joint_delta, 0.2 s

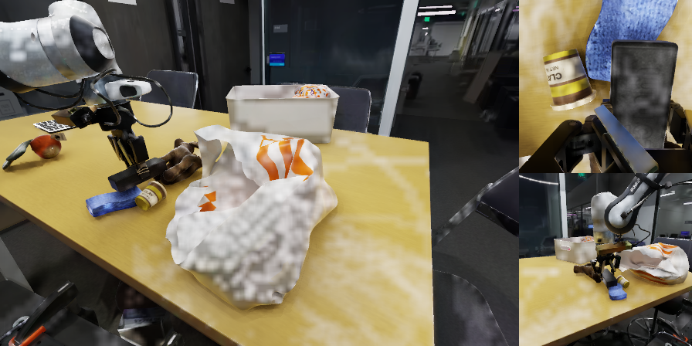R joints 42 9 -15 -135 -12 141 53, 456 204 54, 3 -16 -99, 28 95 -14, 49. Camera 70 -296 333, 81 37 -46, 41 -91 -1

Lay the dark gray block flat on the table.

R507460511525530444522460
